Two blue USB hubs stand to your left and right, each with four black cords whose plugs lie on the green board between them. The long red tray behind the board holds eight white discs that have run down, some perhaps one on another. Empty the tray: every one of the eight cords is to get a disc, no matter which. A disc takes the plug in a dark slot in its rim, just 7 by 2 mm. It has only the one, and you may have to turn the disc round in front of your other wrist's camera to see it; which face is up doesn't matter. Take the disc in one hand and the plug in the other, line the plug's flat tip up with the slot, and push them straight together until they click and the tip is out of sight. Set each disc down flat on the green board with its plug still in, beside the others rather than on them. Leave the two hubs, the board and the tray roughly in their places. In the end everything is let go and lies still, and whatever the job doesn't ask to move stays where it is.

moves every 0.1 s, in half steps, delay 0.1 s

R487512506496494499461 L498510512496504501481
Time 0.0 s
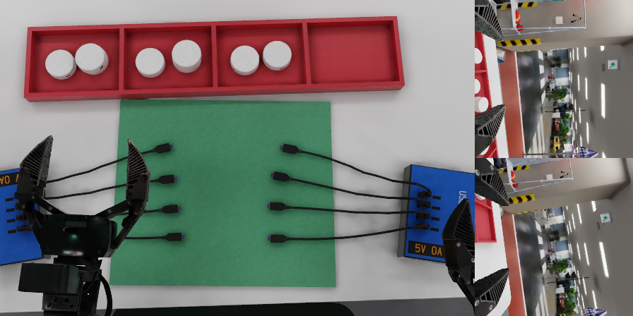C578 R578655280491492599598516510095e566647133 L453661298504499600600505497095e425656151

R473524512494490499461 L493520523492508499481
R458534518492484497466e566494513 L483528539486512502484
R448544521487478496481e587492519 L482536549482514502493e449500553
R457534514489482493494 L483522539490510503500e457498544
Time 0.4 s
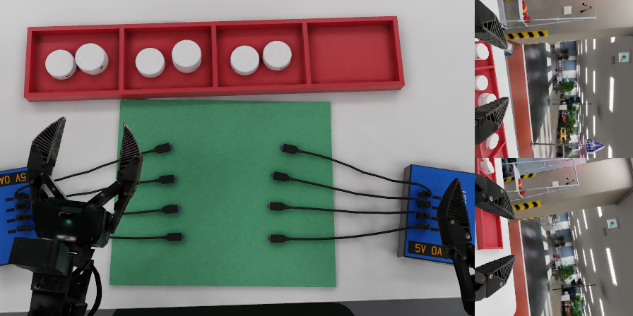C578 R573661283483497599597516517059e572647135 L453667303511507599599503489076e422656155

R460534515491484495500 L485520538490512503500
R452542520489480495500e559498535 L487536542482514502500
R466530517491484495500e558494529 L480518535488508504500
R464532515491482493500 L485516536488510504500
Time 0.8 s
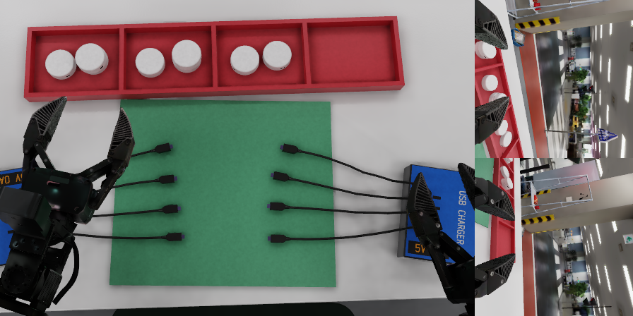C578 R564668286471505596595514528056e583647140 L451673311520517597598503480076e415656165

R452542518487478494500 L487534542482516504500
R446544521487474492500 L477532552483516506500
R448540521489474489500 L478530549483516506500
R452540520489474489500 L480528547481518507500
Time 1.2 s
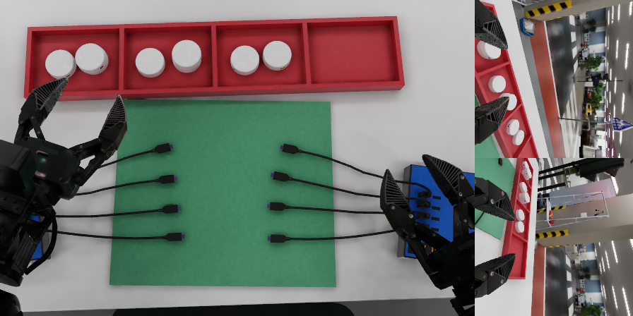C578 R553678290455517588589511544056e591647149 L448681319531531590594502467076e409654177

R454538520489474489500 L484528545481518509500
R458536522488474487500 L483524543483516508500
R458536520490474487500 L487526540481518509500
R460532519490474487500 L487524538481518511500
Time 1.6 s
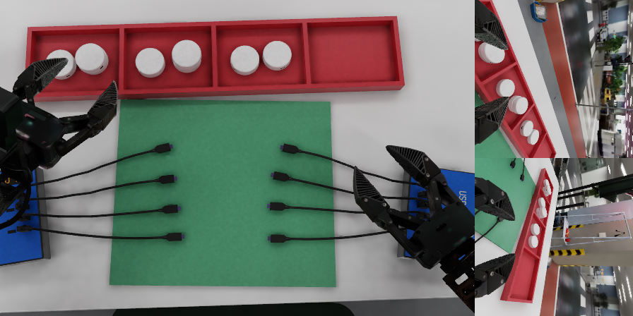C578 R545685293443527577582509557056e596648160 L446686326540544581589501455076e405650190

R462534517490474487500 L485520538483516510500
R464528519492474487500 L488520534483516510500
R466530517492474487500 L486522532481518513500
R470526516492474485500 L488518530483518512500
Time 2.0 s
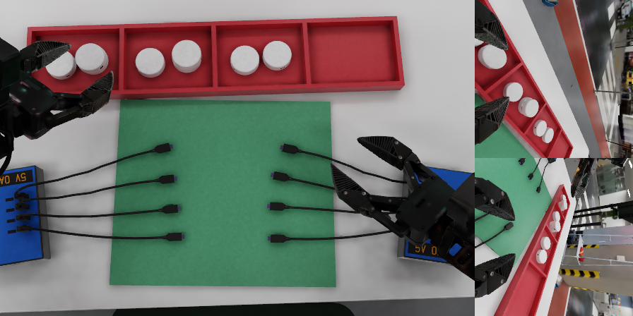C578 R537692296432537563570507571056e600648173 L445692332546557568582500443076e403644205

R472526516492474485500 L486516530484516514500
R472520516494474485500 L487516526484516514500
R474522514494474485500 L493512525484518514500
R478518513496474484500 L493510521486518514500
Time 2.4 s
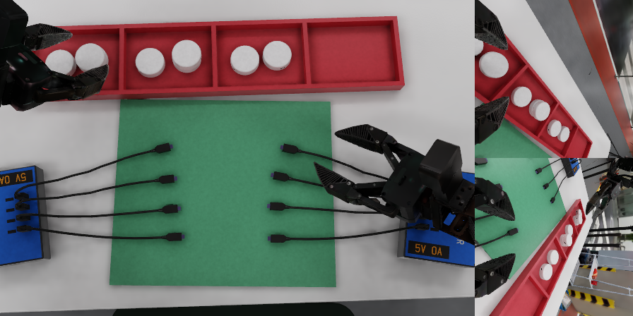C578 R530698298426549545554504584056e601646188 L442697337548571552573500432076e406635220

R481518511496474484500 L495506521488516514500
R489510508497484490500 L494504513491508509500
R491508509499486492500 L497502510495506507500
R489514506497482490500 L497504506495506507500
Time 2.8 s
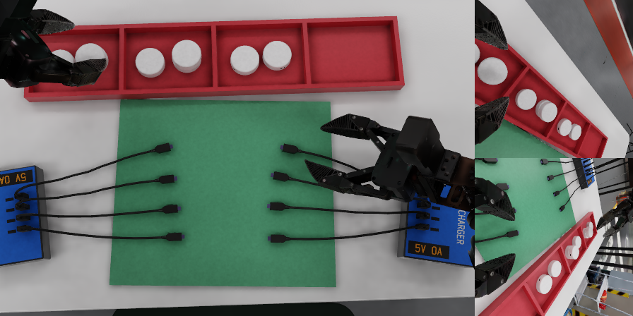C578 R528700300425556534543502590056e600644197 L442697339547577544568500426076e409629229

R487508508499484490500 L499502506497506504500
R489506508499484490500 L501500504
R488508504499482490500
R491506505499484490500
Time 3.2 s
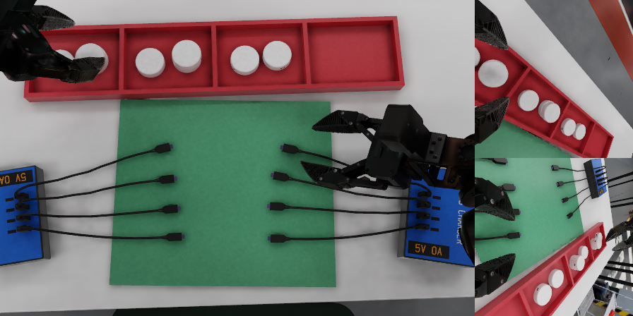C578 R526703300425562524531501595056e598643204 L441698340547578541565500424076e411627232

R493506505499484490500
R493504505499486492500
R495502505499492496500
hold
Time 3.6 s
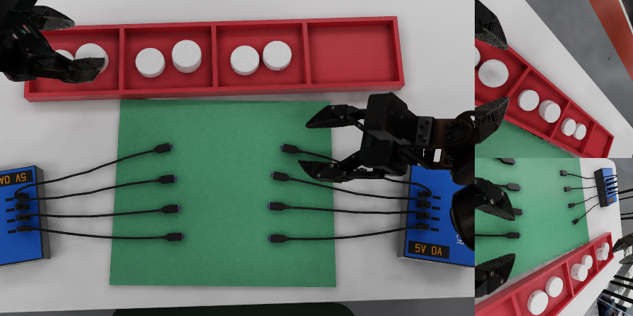C578 R524704301427567516521500598056e596641210 L441698340547579540565500424076e411627232

hold
hold
hold
R498502498500500500475
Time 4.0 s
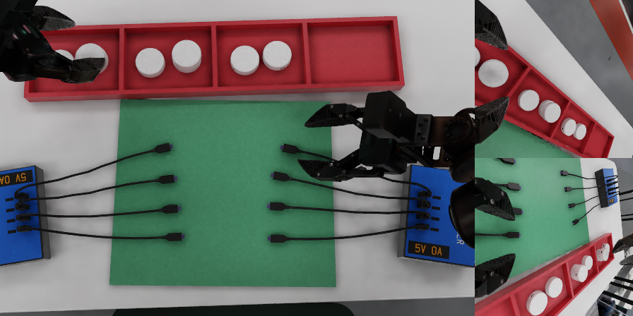C578 R524704301427567515521500598056e596641211 L441698340547579540565500424076e411627232

R496506499500500500475
R492510499500500500481
R492514497500500500492
R494510497
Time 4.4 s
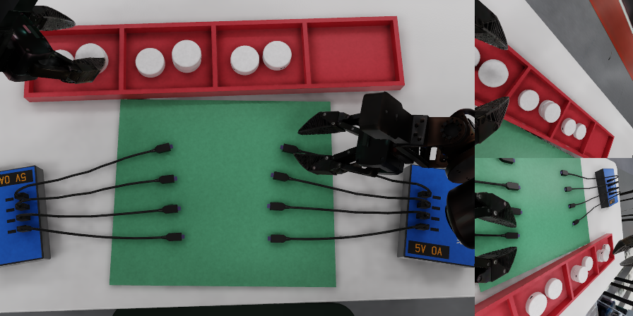C578 R523705301427567515520500598033e595641211 L441698340547579540565500424076e411627232

R494512497
R494514499
R496514499
R498514498
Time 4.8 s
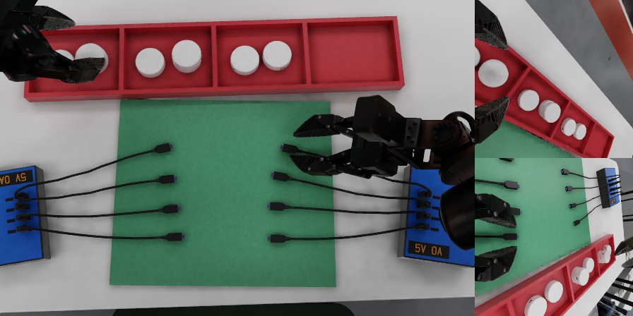C578 R522707301427567515520500598031e594642211 L441698340547579540565500424076e411627232

R500516500
R500514498
R502514500
R500514500
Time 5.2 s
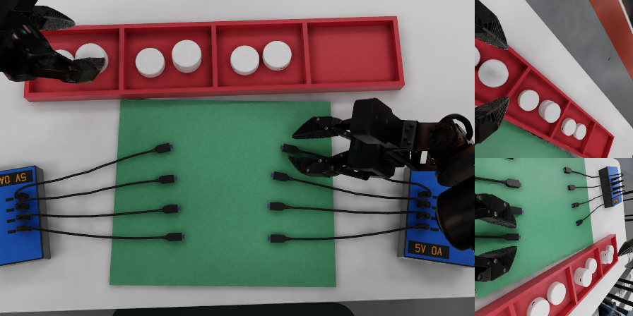C578 R522710301427567515520500598031e593643211 L441698340547579540565500424076e411627232

R500516500
R500512500
R500512500
R500512500
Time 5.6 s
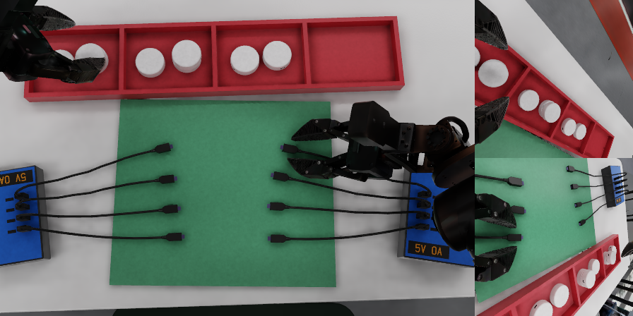C578 R522712301427567515520500598031e592643211 L441698340547579540565500424076e411627232

R500512500
R500500500
R500500500500500500500
hold
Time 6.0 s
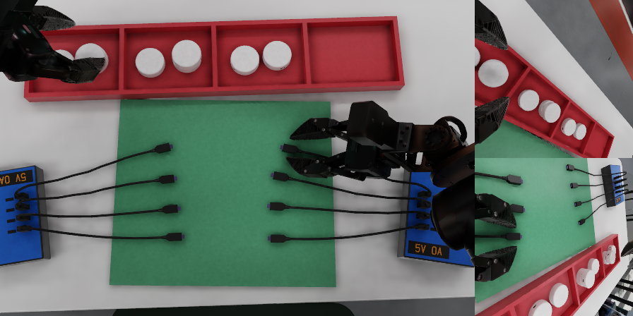C578 R521712301427566515520500598031e591643212 L441698340547579540565500424076e411627232

hold
hold
hold
R502500498 L493502495500500500485
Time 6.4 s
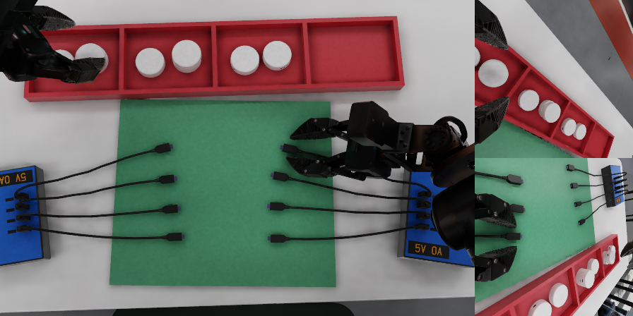C578 R521712301427566515520499598031e591643212 L441698340547579540565500424076e411627231

R504500497500502498500 L486506488500500500485
R506498497 L484518486498500500488
R506498497498504498500 L484524486498498500495
R504498499 L491528491
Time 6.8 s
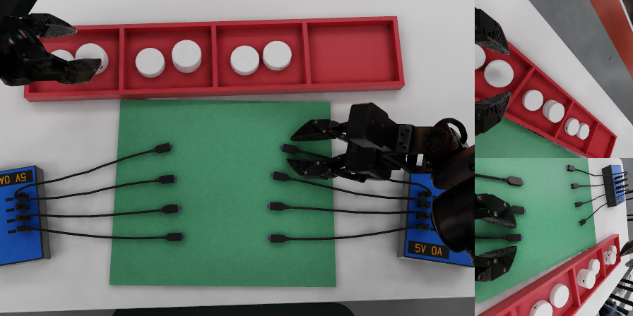C578 R522712300428567516522500598031e592643211 L439700338546579540565500424062e410628230

L495532495
L498526498
L500522498
R500498502500500500474 L498514498500500500473
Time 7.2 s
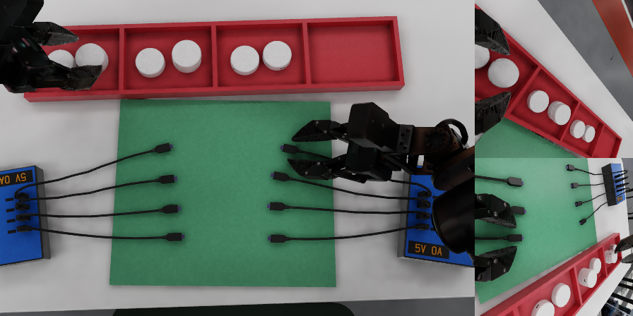C578 R522712300428567516522500598031e592643211 L439705338546579540565500424062e411629230

R500500500500500500474 L500506498500500500473
R500500500500500500481 L498504498500500500479
R500500500500500500494 L497504496500500500489
R500500500500500500494 L497504496500500500489
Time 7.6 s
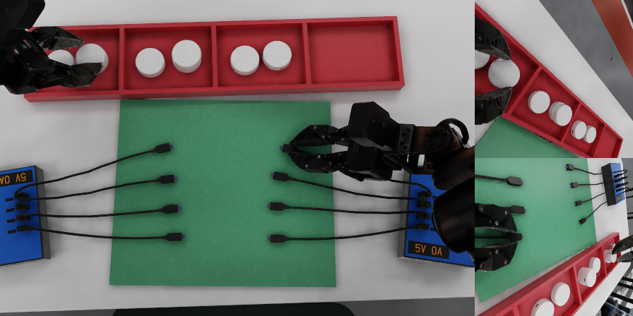C578 R522712301428567516522500598012e592643211 L439705338547579541565500424046e412629230

R500500500500500500494 L497504496498500500489
R500494500 L499492496
R500486500 L501480496
R504476499 L524474481
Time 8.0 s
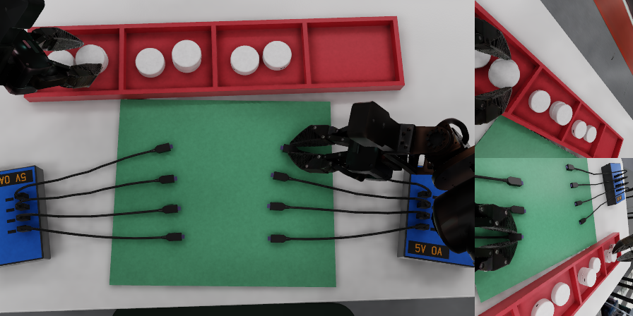C578 R522711300428567516522500597012e593643210 L439704337546579540565500424046e410629229

R508472499 L544476466
R510474499502498500490 L557488456
R510476499 L558494454
R508482499 L544498464
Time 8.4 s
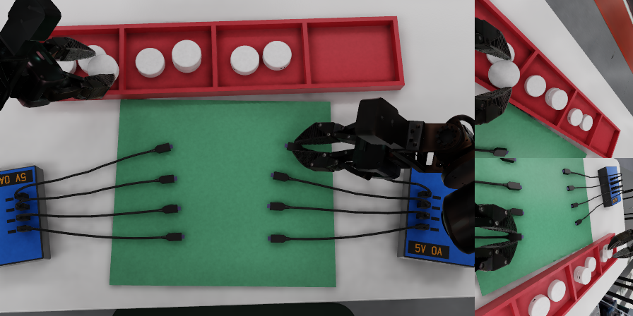C578 R524706300428567516521500598012e595642210 L448702329546580540566500425046e407633223

R506486499 L544496464
R504488497 L547496459
R504492499 L542496468
L540498468
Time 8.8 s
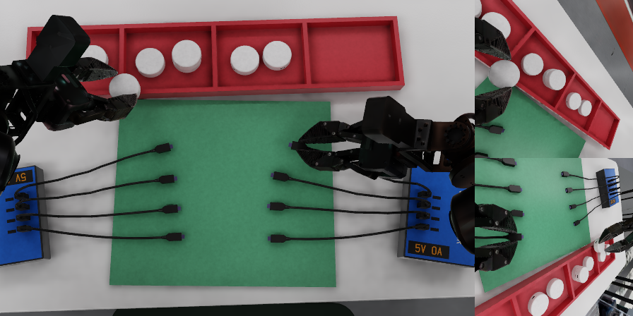C578 R525704300428567516521500598012e597641209 L456702323546579540565500424046e406637219

L547496461
L538496471
L541496472
L544496468
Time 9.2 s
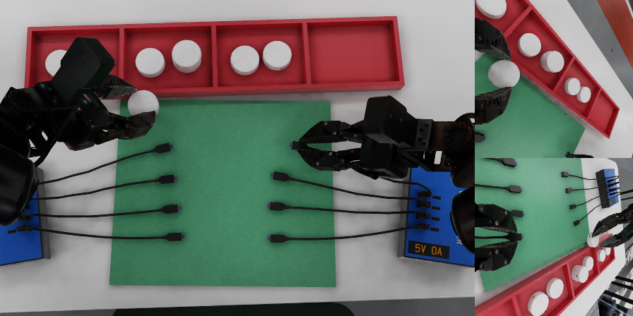C578 R525704300428567516521500598012e597641209 L462703316546580540565500424046e406640215

L561498456
L555498456
L551496459
L550496463
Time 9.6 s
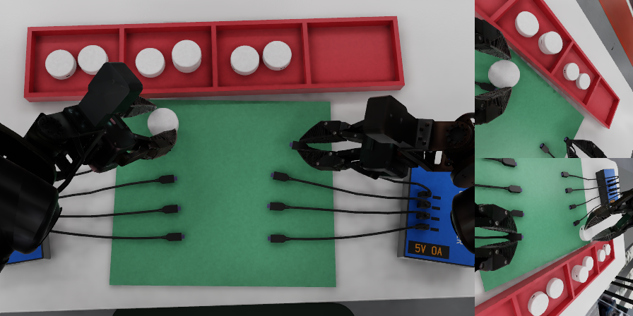C578 R525704300428567516521500598012e597641209 L473703307546580540566500425046e409644211

L548496463
L546496466
L544496468
L542496468
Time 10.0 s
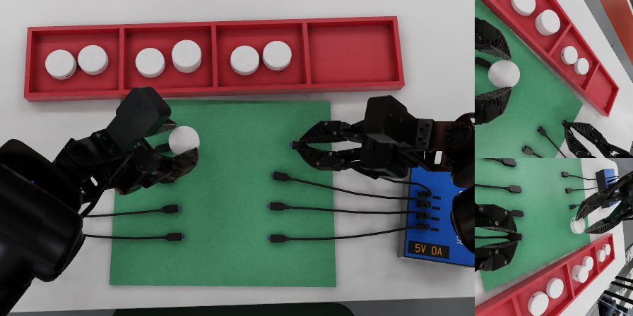C578 R525704300428567516521500598012e597641209 L481703301546580540565500424046e412647208

L538496471
L537496471
L533498473
L531498476
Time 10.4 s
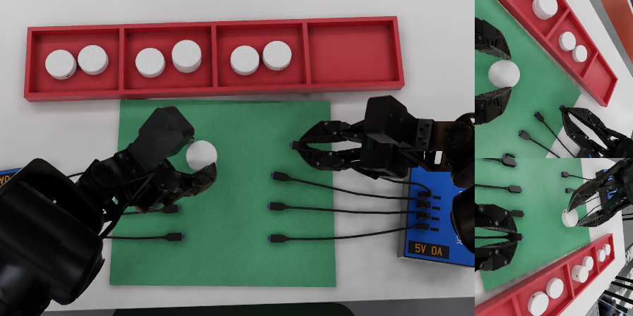C578 R525704300428567516521500598012e597641209 L487703295546579540565500424046e415650206

L528500480
L526500482
L517500488
L509506495
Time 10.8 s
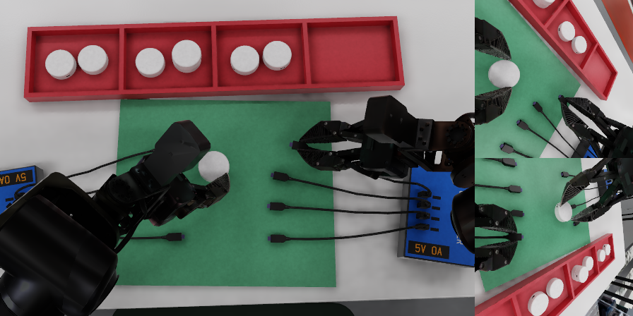C578 R525704300428567516521500598012e597641209 L492703292546579540565500424046e418652204

L504512497
L504512497
L502512498
L502512502
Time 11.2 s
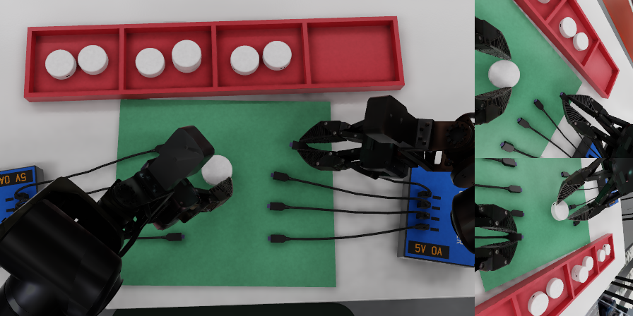C578 R525704300428567516521500598012e597641209 L493705291546579540565500424046e418653203

L502514500
L500512500e490496501
L500508500e490494501
L497504504
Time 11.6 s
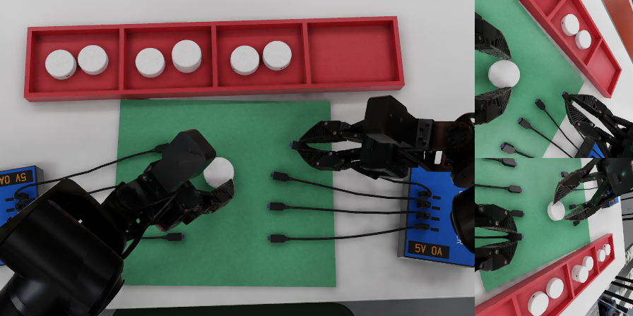C578 R525704300428567516521500598012e597641209 L493708290547579540565499424046e417653203

L501498504
L501498504
L501496504
L501496504
hold
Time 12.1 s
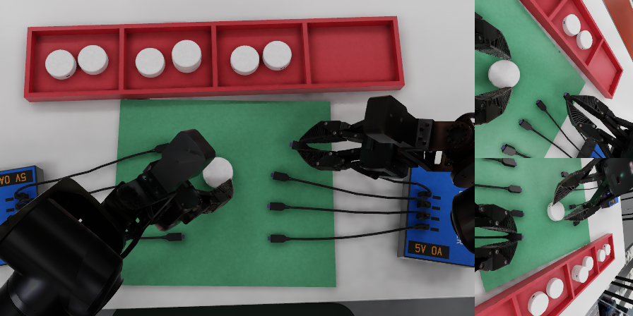C578 R525704300428567516521500598012e597641209 L493709291546579540565500424046e417653203

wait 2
L500504502
L500508502
L500512500
L500512500
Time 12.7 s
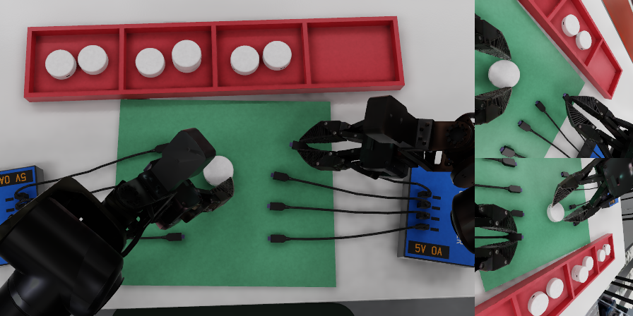C578 R525704300428567516521500598012e597641209 L493709291547579540565500424046e417652203

L500508500500500500519
L500504498500500500519
L500504498500500500515
L499504496500500500506
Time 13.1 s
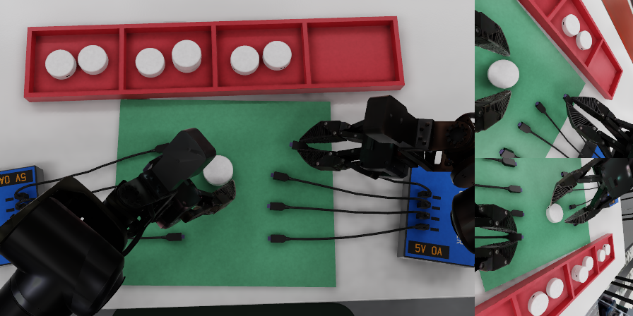C578 R525704300428567516521500598012e597641209 L493710292547579540565500424060e417653203

L497504496
hold
hold
hold
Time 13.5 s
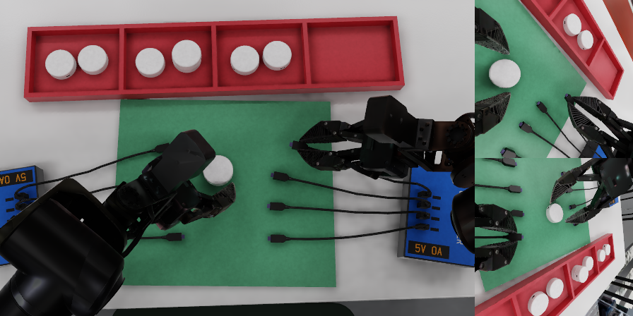C578 R525704300428567516521500598012e597641209 L493710291547579540565500424063e416652203

L500500500500506500500
L500500500500514500500
L498500502500524502500
L498500502500532502500
L496502503500536502500
